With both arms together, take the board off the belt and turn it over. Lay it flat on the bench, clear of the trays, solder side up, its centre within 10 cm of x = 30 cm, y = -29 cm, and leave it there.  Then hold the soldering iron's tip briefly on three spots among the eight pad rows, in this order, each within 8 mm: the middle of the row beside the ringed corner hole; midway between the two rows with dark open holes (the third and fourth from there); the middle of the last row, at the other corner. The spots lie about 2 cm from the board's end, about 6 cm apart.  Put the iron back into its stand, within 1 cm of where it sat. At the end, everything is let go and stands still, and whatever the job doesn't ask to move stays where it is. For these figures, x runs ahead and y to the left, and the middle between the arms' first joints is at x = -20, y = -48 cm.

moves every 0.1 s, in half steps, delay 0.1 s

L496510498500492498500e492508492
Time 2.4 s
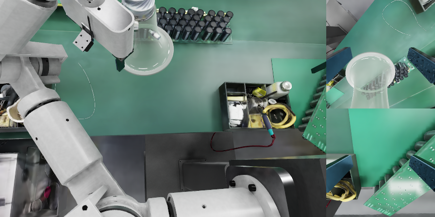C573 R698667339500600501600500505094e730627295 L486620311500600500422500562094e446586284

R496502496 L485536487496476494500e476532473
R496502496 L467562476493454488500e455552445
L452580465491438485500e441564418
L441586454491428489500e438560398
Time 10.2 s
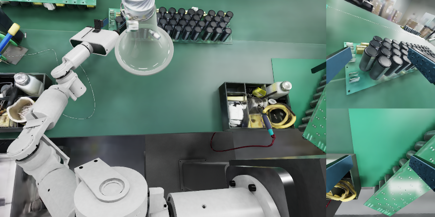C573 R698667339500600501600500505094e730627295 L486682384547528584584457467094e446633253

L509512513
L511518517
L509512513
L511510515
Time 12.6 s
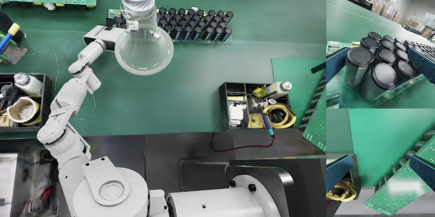C573 R698667339500600501600500505094e730627295 L494688393545527585585458468095e458638262

L509502477498496498500
L509502479
L500500500500500500500
L500500500500500500500
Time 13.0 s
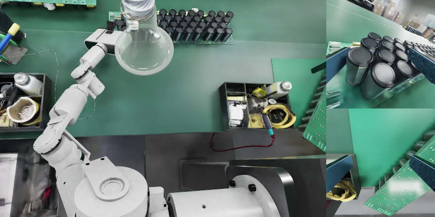C573 R698667339500600501600500505094e730627295 L495688390543527586586458470096e456640257

L517498491
L504502496
hold
hold
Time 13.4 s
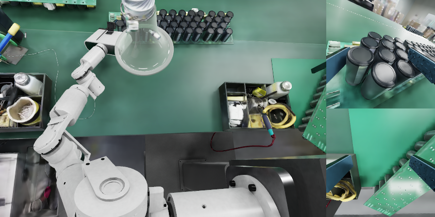C573 R698667339500600501600500505094e730627295 L495688389543527586586458470096e456640256

hold
L504500498
L504500494
L504500492
L506500492
L506500492500498498500
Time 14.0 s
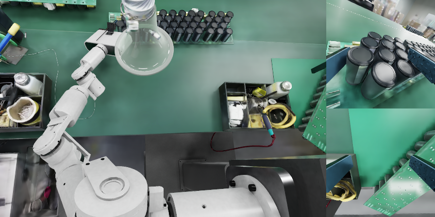C573 R698667339500600501600500505094e730627295 L495688389543527586586458470096e456640255

L505500490
L507502486498498498500
L509502486
L509502485498498498500
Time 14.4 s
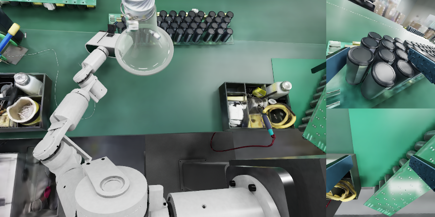C573 R698667339500600501600500505094e730627295 L495688387542527587586458472096e456642252

L509502481498496498500
L511502479
L511502479500498498500
L511500481500496498500
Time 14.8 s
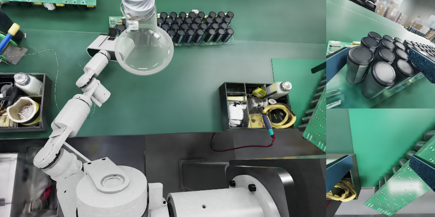C573 R698667339500600501600500505094e730627295 L496688383540527588587458474096e456644248

L511502481
L511502481498496498500
L511502479
L500500500500500500500
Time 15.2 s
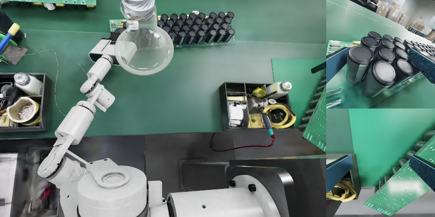C573 R698667339500600501600500505094e730627295 L497688380537528589588458476096e457647243

L500500500500500500500
L481498509
L492498504
hold
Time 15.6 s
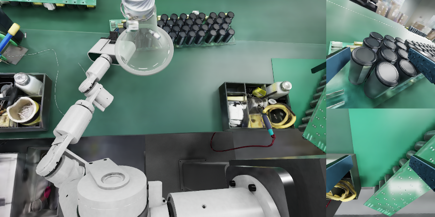C573 R698667339500600501600500505094e730627295 L497688380537528588588459476096e457646244

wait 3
L502500500
L504500500
L506502500
L508502500498500498500
L510500501
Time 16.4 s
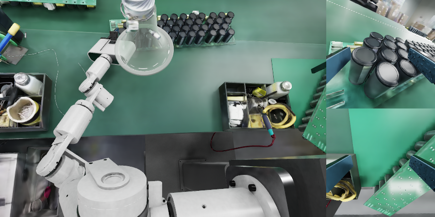C573 R698667339500600501600500505094e730627295 L497688380537528588588458476096e457646244

L508502500500502498500
L508502498
L508500494500500498500
L507500488
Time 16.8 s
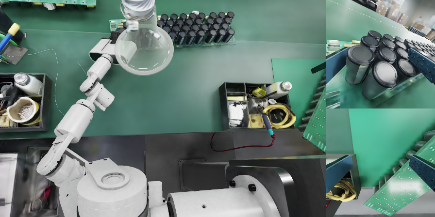C573 R698667339500600501600500505094e730627295 L498688381538528588587457476096e457646244

L509498486500498500500
L509500485
L509502483498496498500
L509502483
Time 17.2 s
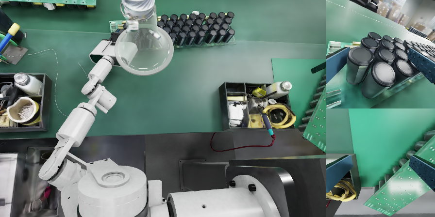C573 R698667339500600501600500505094e730627295 L498687378536528589588458478096e458648241

L511502483
L511502485500498498500
L511502485
L509502488
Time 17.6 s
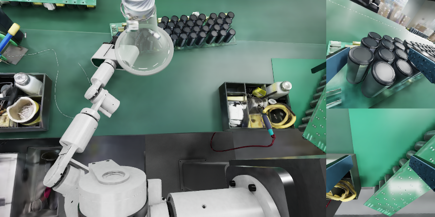C573 R698667339500600501600500505094e730627295 L499687375534527590588458479096e460650237

L507502490500498498500
L509500488
L509502488498498498500
L509500490
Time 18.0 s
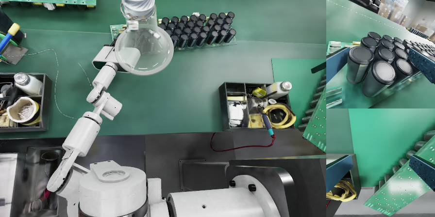C573 R698667339500600501600500505094e730627295 L500687373533527590589458480096e462652234

L509502490
L509502490500498498500
L508500492e515508489
L508500492
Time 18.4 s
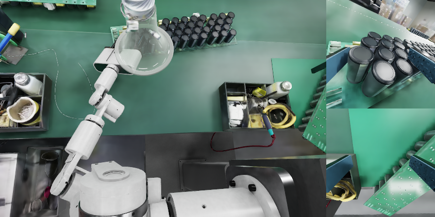C573 R698667339500600501600500505094e730627295 L501688372532527591589459481096e464653232

L508500492
L508502492498498498500
L506502492
L508500492
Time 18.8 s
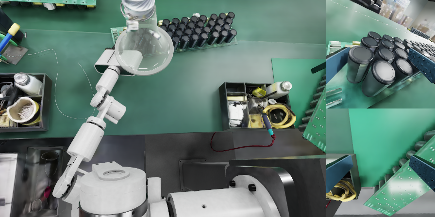C573 R698667339500600501600500505094e730627295 L501688370531528591589459482096e465654230

L506500494
L506502494
L508500494
L506500494
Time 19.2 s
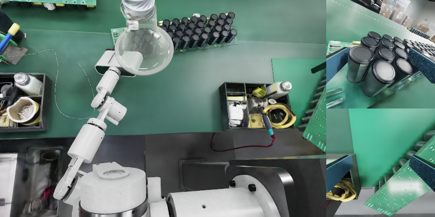C573 R698667339500600501600500505094e730627295 L502688369531528591589459483096e466654229

L506502494500498498500
L508500494e512506493
L508500494
L506500494
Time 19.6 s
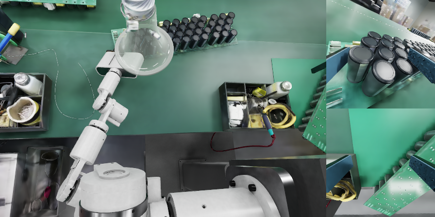C573 R698667339500600501600500505094e730627295 L502688369530527591590459483096e467655228

L506500496
L506500496
L506500496
L506502496
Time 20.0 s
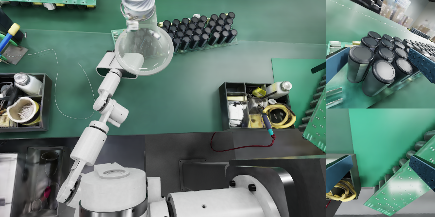C573 R698667339500600501600500505094e730627295 L503688368530527591590459483096e467655227

L504500498
L506500498
L506500498
L504500498
L506500498
L506500498
L504502498
L496498502500498498500
L490494503
L492498502
L492500500
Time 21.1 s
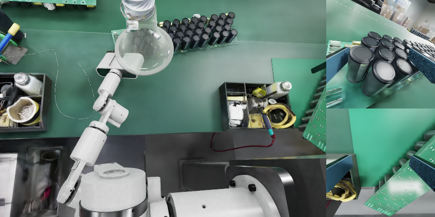C573 R698667339500600501600500505094e730627295 L502687368530527592589457484096e467655227

L492502492502508504500
L491502485504518508500
L487504483503524510500
L489504483503526510500
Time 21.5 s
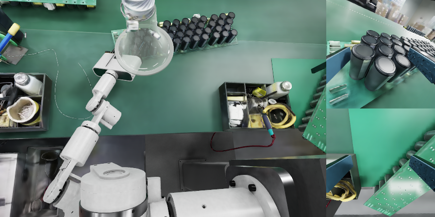C573 R698667339500600501600500505094e730627295 L502688365538527589588460475096e459651228

L490500491504516508500
L490502493504514508500
L495506490503520510500
L492504492504518508500
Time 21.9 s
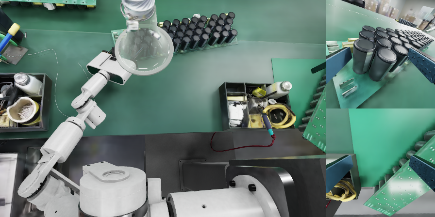C573 R698667339500600501600500505094e730627295 L501689362549528583586467461096e449643232

L492504494504516508500
L492506494504516508500
L494506494504516508500
L496504496504514506500
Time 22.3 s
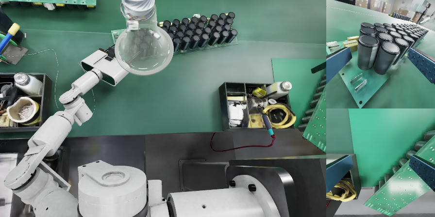C573 R698667339500600501600500505094e730627295 L499691360557529577582473449096e445638237

L496504498504512504500
L496504498504510504500
L496504498504508504500
L496504498504508504500
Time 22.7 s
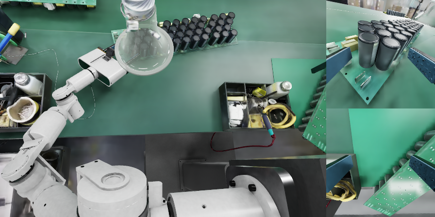C573 R698667339500600501600500505094e730627295 L498692360563529572578477442096e444636241

L496504498504506504500
L498502498502506502500
L498502498502506502500
L498502500
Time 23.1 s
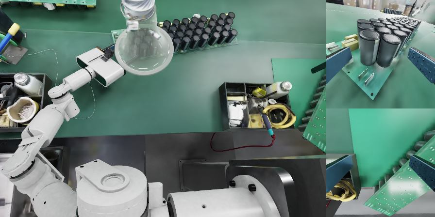C573 R698667339500600501600500505094e730627295 L497693359565530570576480438096e444635243

L498504500502504502500
L498504500502506502500
L498502500
L498502498502504502500
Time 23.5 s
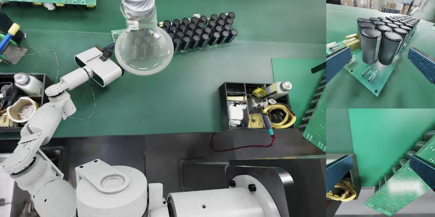C573 R698667339500600501600500505094e730627295 L496693359567530568574482435096e444635245

L498502498504506502500
L498502500504506502500
L500504500
L498504498502504502500
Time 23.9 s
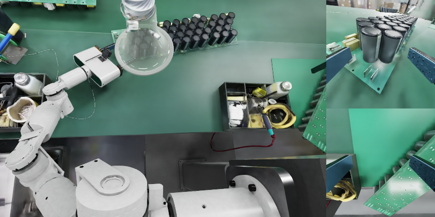C573 R698667339500600501600500505094e730627295 L495694359569529566572484432096e445635247

hold
hold
hold
hold
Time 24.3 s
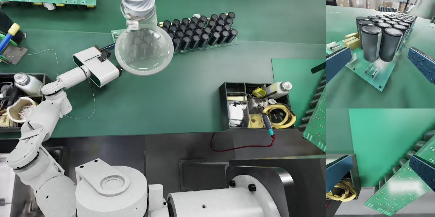C573 R698667339500600501600500505094e730627295 L495695358569530566571485431096e445635248

hold
R500502504502498498500e500498500
R499504516506490496500e502496502
R498506532510480493500e504492502
R497510544517472487500e506488504
R497512556521464483500e510486503
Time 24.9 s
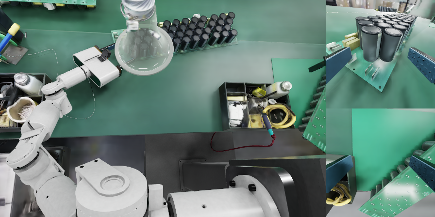C573 R697668343503600507599496517094e731626296 L495695358570530565571485431096e445635248

R496512566523454479500e512482505
R496508574526446473500e514478505
R492506576528440470500e516476505
R486504575528436468500e518474503
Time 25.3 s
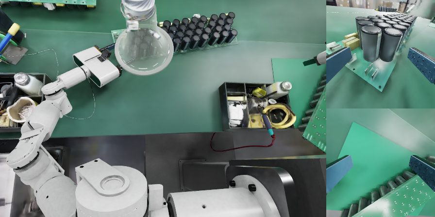C573 R695671358514595529583473549094e733622297 L495695358570530565571485431096e445635248

R480500573528430464500e520472503
R474498569526426459500e520468503
R468500558525426457500e520466503
R461502546523424455500e522466503
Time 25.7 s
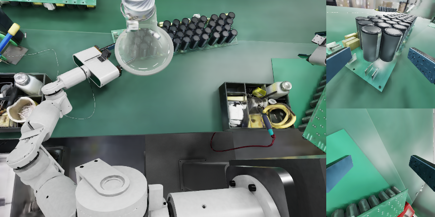C573 R690671373516581556534442574094e738616297 L495695358570530565571485431096e445635248

R458504532521426455500e522466501
R457508517519428457500e522468499
R458514503517430457500e522468499
R462518492512436461500e518470499
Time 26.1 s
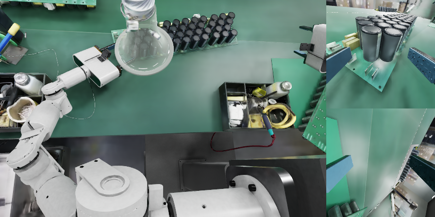C573 R680673378503568574469431565094e743609297 L495695358570530565571485431096e445635248

R465520484510444467500e516472499
R473520480510452471500e514476499
R479518479507460476500e512482499
R485514483503472484500e508486498
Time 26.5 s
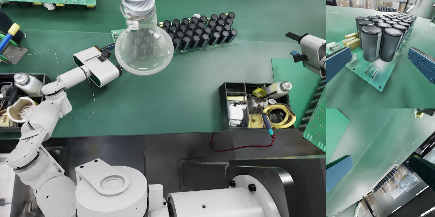C573 R673678374488563577430439539094e746604297 L495695358570530565571485431096e445635248

R493508490503486490500e504492500
R498502496e500498500
hold
hold
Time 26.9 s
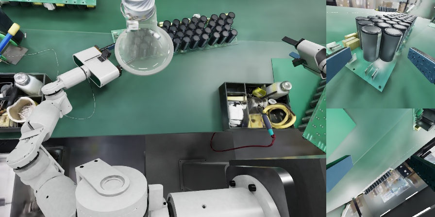C573 R672679372485562577423444530094e747602297 L495695358570530565571485431096e445635248

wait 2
R498500504502496498500e500498500
R493498514507488490500e496500504
R484494525515480481500e490502507
R478492537522470471500e485502511
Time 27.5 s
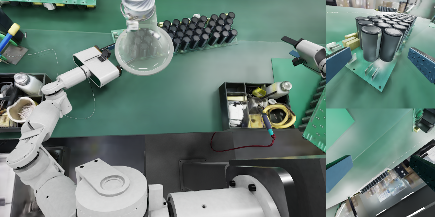C573 R672679375483560578418447523094e747602297 L495695358570530565571485431096e445635248

R470490540528460462500e481500513
R461488542535454456500e477502517
R449488541537448446500e473502518
R442490537542444438500e471502518
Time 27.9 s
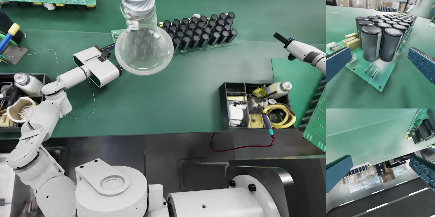C573 R665677383474547584404475484094e742602300 L495695358570530565571485431096e445635248

R438494528544442436500e469502518
R435500518546440433500e469500518
R431506508548438429500e467498518
R434514498548438429500e469498518
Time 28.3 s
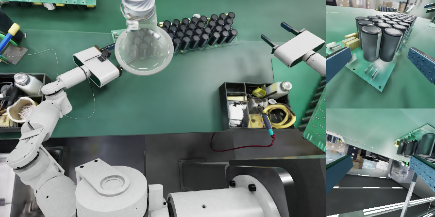C573 R652676389457536583424535445094e736602304 L495695358570530565571485431096e445635248

R440522492546440431500e469498516
R449528489544444434500e471496514
R457530485539450442500e473498512
R467530486535456448500e477498511
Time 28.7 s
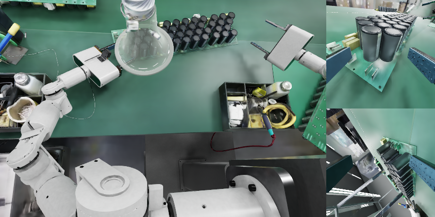C573 R640681388440536572483582445094e729602308 L495695358570530565571485431096e445635248

R477526489529464458500e481496509
R486520491520474469500e486496507
R492512496511484483500e492498504
R496504498504494494500e496500502
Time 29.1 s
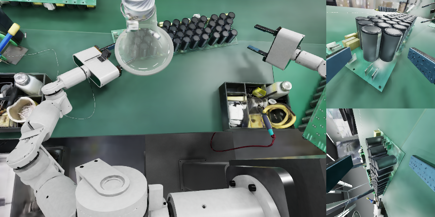C573 R636686386434541564519590462094e726601309 L495695358570530565571485431096e445635248

hold
hold
hold
hold
R498502502500500500460 L506502506
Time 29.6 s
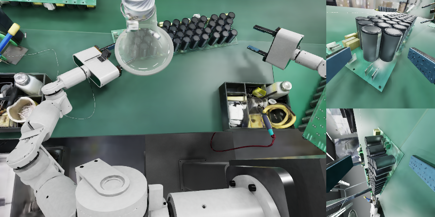C573 R636687386434541563522591464094e725601310 L495695358570530565571485431096e446635248

R496502504500500500460 L511506513500502500500
R496500504500500500460 L511506513
R496500504500500500460 L509504511
R496500502500500500470 L510504509
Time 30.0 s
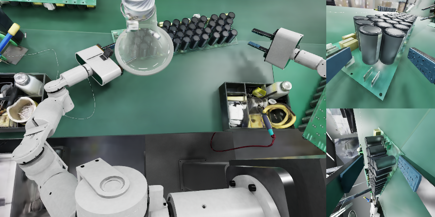C573 R635687387434541563522591464050e725601310 L497696360570530565570485431096e448636251

R496500502500500500483 L510504509
R498500502500500500493 L508504508
R498500502 L508502506
R498500502 L508502506
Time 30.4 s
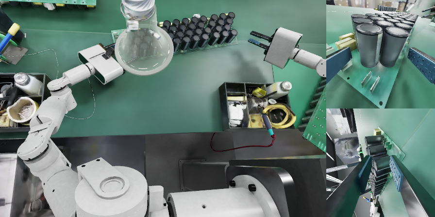C573 R635687387434541563522591464029e724602310 L498696362570530565570485430096e450637252

R498502502 L506502504
R498502502 L504502504
L504502504
L506502504
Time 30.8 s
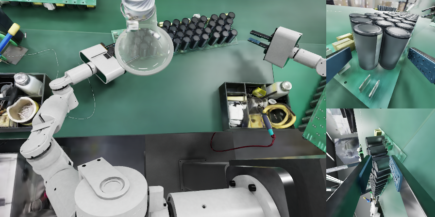C573 R634686388434541563522591464028e724602310 L500697363570530565570485430096e451637253

L504502504
L504502502
L504502502
L504502504
